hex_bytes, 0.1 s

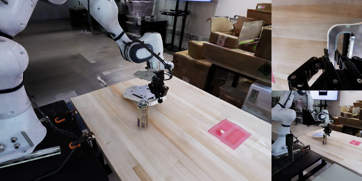R 123 498 726, 13 97 -18, -58 22 78, 20. Camera 560, 0 52 86, 100 0 0

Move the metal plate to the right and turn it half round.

8098028367C980080EFEF
